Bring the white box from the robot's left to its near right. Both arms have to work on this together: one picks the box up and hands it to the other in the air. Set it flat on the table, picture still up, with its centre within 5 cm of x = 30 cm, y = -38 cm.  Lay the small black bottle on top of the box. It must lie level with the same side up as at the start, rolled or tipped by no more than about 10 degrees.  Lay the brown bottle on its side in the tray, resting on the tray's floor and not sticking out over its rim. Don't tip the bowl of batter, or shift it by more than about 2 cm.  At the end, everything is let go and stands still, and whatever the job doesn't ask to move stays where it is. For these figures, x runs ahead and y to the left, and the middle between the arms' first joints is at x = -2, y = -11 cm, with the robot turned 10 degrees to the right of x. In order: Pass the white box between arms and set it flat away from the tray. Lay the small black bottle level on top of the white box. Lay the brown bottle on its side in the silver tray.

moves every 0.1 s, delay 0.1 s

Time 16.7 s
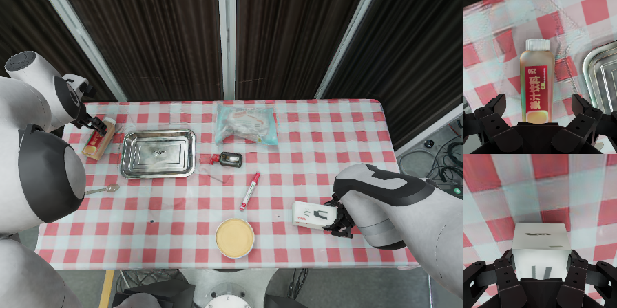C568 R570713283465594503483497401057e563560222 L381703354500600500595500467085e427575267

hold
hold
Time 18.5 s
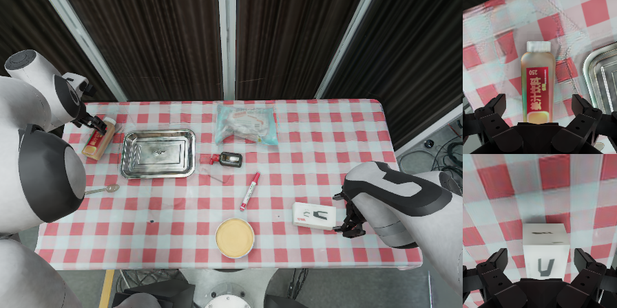C568 R575705285466594503485497401084e563558216 L381703355500600500594500467085e427575267

R447468528499501493500
R427482536498500491500
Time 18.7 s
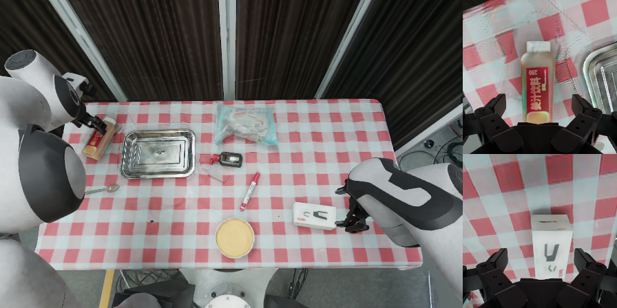C568 R573699288468594504484499401084e562556210 L381703355500600500594500467085e427575267

R417493542497499489500
R417501545497499489500
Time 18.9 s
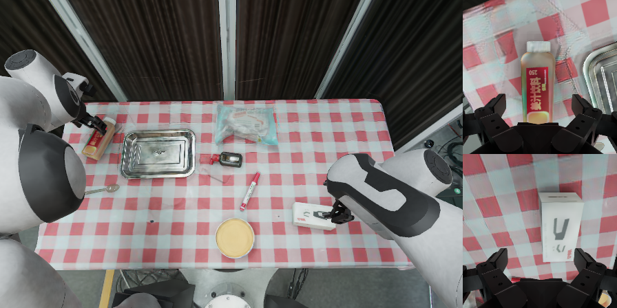C568 R562695294471596504484499401084e559556209 L381703355500600500594500467085e427575267

R421508547498499489500
R426514549498500489500
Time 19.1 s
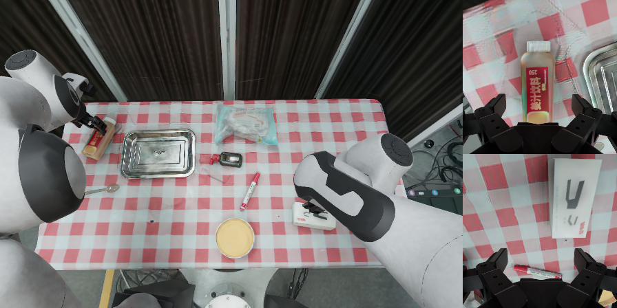C568 R548694300477597503485499401084e556556212 L381703355500600500594500467085e427575267

R428518551498501489500
R427520552498501490500
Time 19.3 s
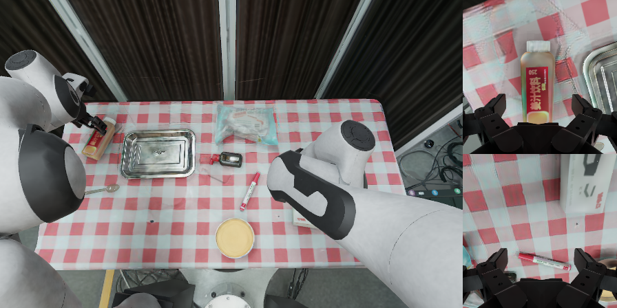C568 R537695307482598502486500401084e554558217 L381703355500600500594500467085e427575267

R425520553498501490500
R426520552498501490500
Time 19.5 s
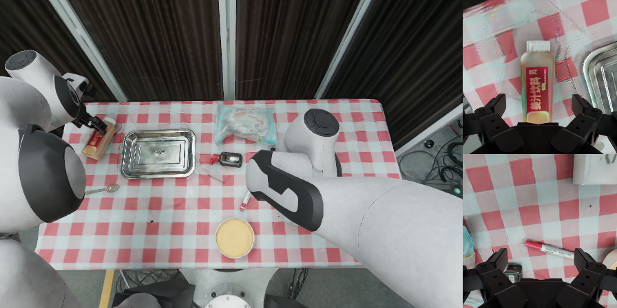C568 R523697316488599502486500401084e550562227 L381703355500600500594500467085e427575267

R428519550498501490500
R440516544498501491500
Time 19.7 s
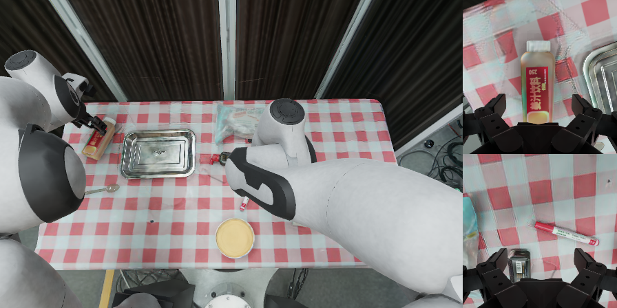C568 R514699321491600501486500401084e547565232 L381703355500600500594500467085e427575267

R451514539499501491500
R469510531499501492500
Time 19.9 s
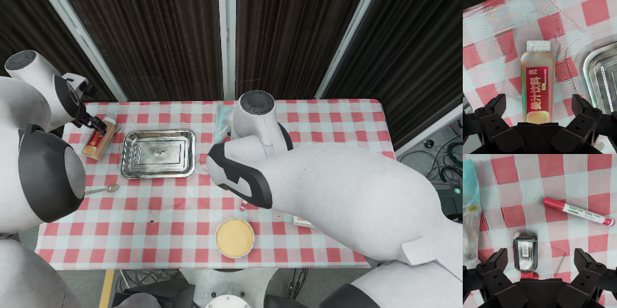C568 R501702328494600500487499401084e542570240 L381703355500600500594500467085e427575267

R482506523500501493500
R494502515500501494500
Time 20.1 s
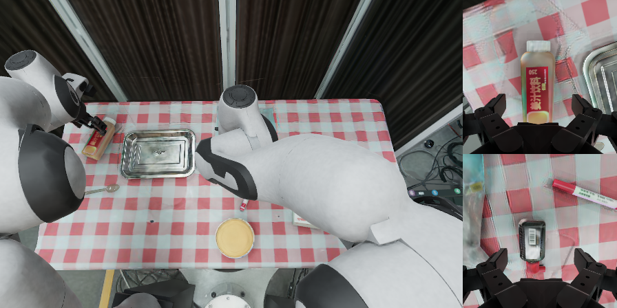C568 R497704331495600500487499401084e540573243 L381703355500600500594500467085e427575267

R501499509500501495500
R504497504500501495500
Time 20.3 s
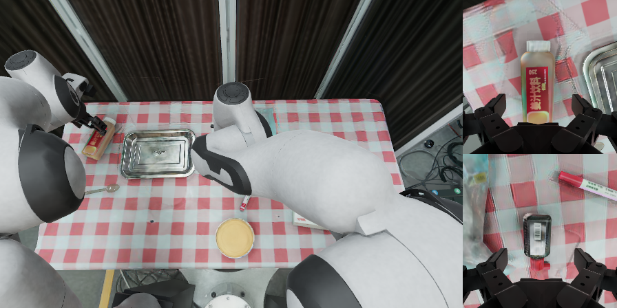C568 R496705333496600499487499401084e539575245 L381703355500600500594500467085e427575267

R504496502500501496500
R503496501501501496500
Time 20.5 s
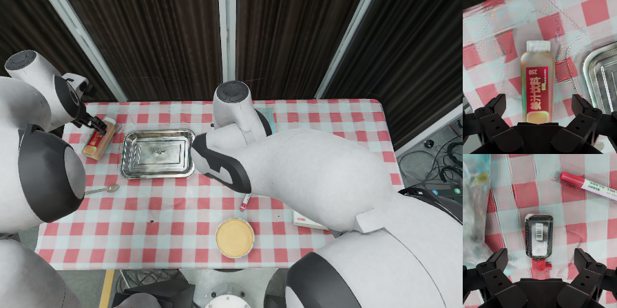C568 R496705333497600499487499401084e539575246 L381703355500600500594500467085e427575267

R503496501501501496500
R502496501501501496500
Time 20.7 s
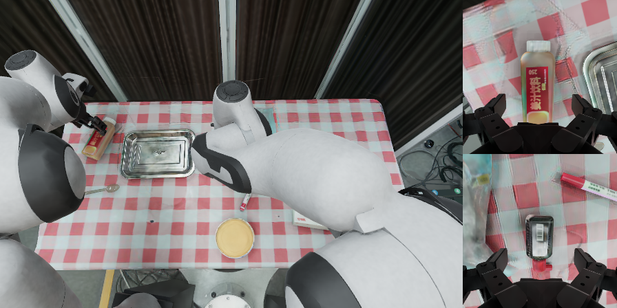C568 R496705334498600500486499401084e539575245 L381703355500600500594500467085e427575267

R501497500
R500497499
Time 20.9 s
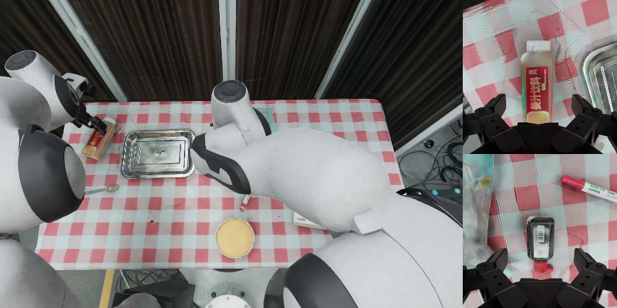C568 R497704334500600500486500401084e538575245 L381703355500600500594500467085e427575267

R500498499
R501498499
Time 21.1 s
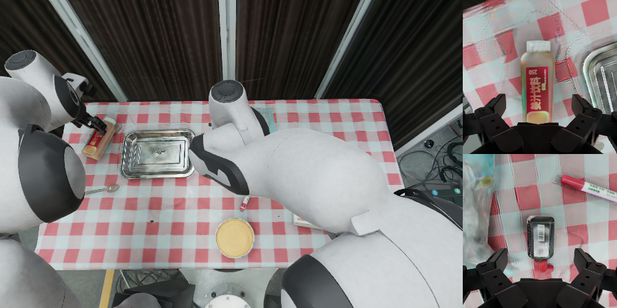C568 R496704334500600500486500401084e538575245 L381703355500600500594500467085e427575267

R502498499
R502498499
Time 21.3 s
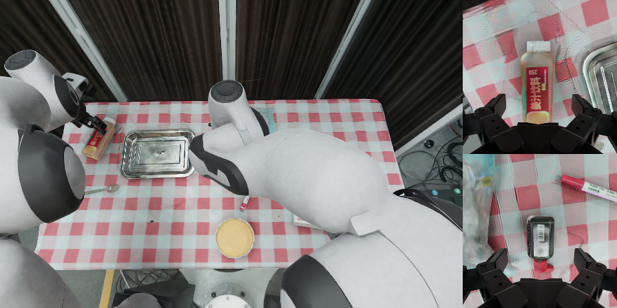C568 R496704334501600500486500401084e538575245 L381703355500600500594500467085e427575267

R501498499
hold
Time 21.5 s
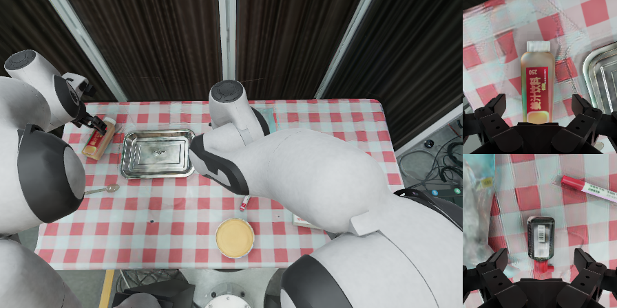C568 R497704334501600500486500401084e538575245 L381703355500600500595500467085e427575267

hold
hold
hold
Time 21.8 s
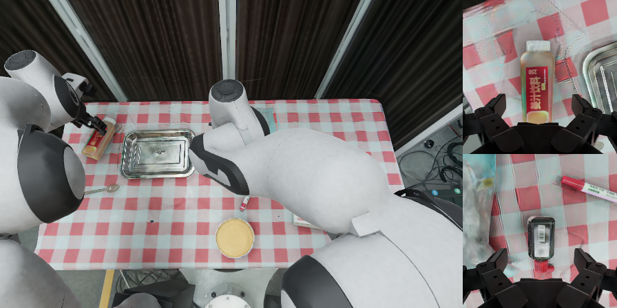C568 R497704334501600500486500401084e538575245 L381703354500600500595500467085e427575267

hold
hold
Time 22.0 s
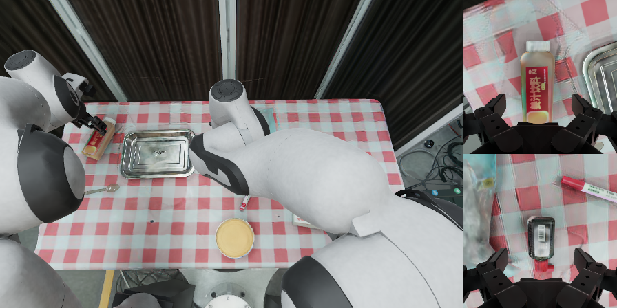C568 R497704334501600500486500401084e538575245 L381703354500600500595500467085e427575267

R500501498
R499509499 L497508500
R499516500 L494515500
R498526501 L494525500
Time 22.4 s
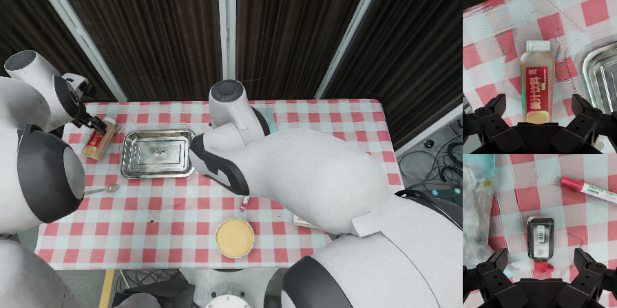C568 R497704333501600500486500401084e538575245 L381703354500600500595500468085e426575267

R497535503 L493534500499501500500
R496540505 L494540502
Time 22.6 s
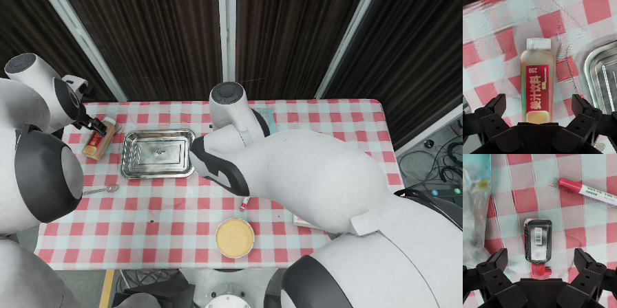C568 R497706332501600499486499401084e537576245 L380705353500600500595500468085e426576267

R496543506 L495544505
R496537507 L496540507
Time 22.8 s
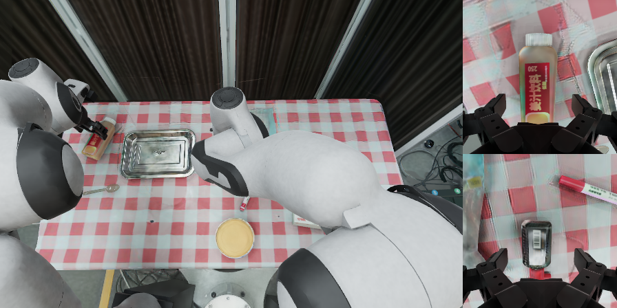C568 R497712332501600499486499401084e537578248 L380710352499600499595500468085e425578269

R496530508 L497534508
R496521510 L497525510
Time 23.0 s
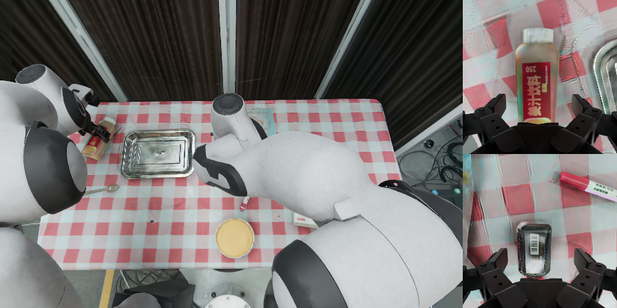C568 R497716331501600498486499401084e536580249 L380714352499600499595501468085e425579271

R496513511 L497518511
R496509512502501501460 L497513511501501499460
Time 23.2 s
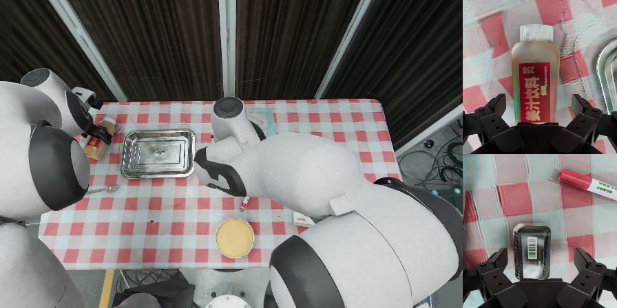C568 R497718331501600498486498401084e536581250 L380716351499600498595501467085e425580272

R496507511502501501460 L497511511502501499460
R496507511502501501460 L497510511501501499460
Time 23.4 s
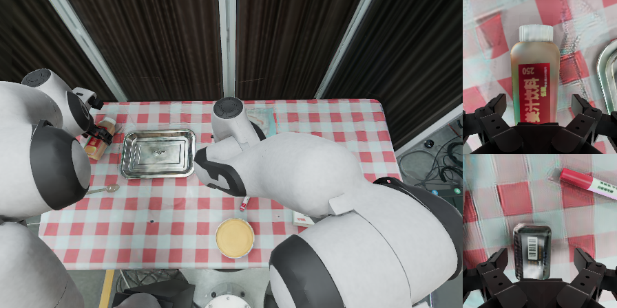C568 R497718331501600498486499401076e536581250 L380717352499600499595501467076e425581272

R496508510501501501460 L497510510501501499460
R497507510501501501460 L499511508501501499460
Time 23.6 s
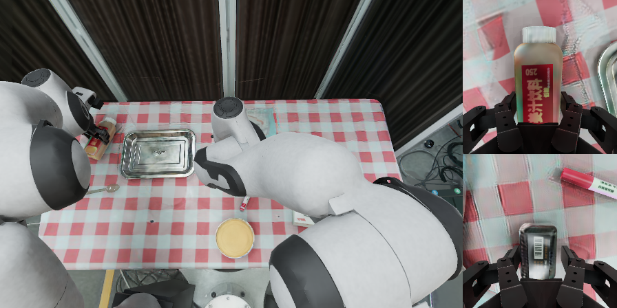C568 R497718331501600499486499401048e536581250 L380716352498600499594501467054e425581272

R497508508501501501460 L499510508501501499460
R497507506501501501460 L499510507500501499460
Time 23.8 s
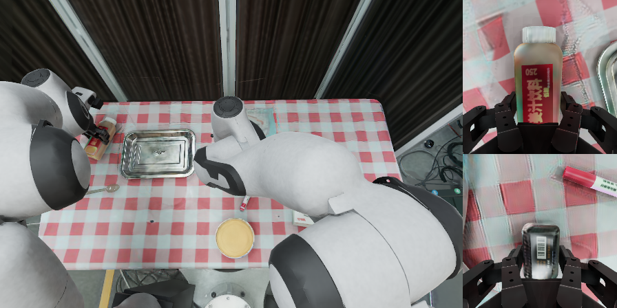C568 R497718332501600499486499401044e536581251 L380716352499600500594501467053e425581272

R498507504501501500460 L500510507
R499501502 L500504507
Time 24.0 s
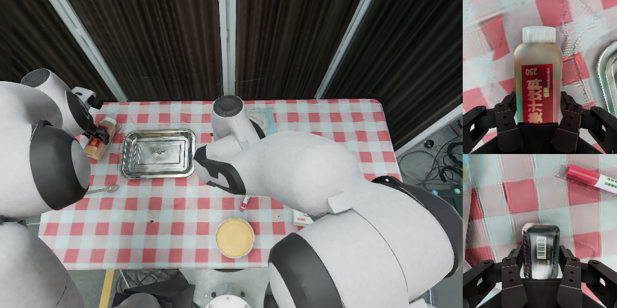C568 R496718333500600500485500401044e536582251 L380716352499600500594501467053e425581272

R499495501 L500498507
R500484499 L501484507
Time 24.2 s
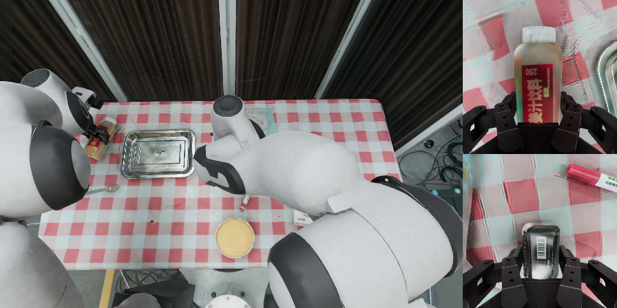C568 R496718333500600500485500401044e536582251 L380716352499600500594501467053e425581272

R501472498 L503470506500503499490
R516459487 L518458502500512499490
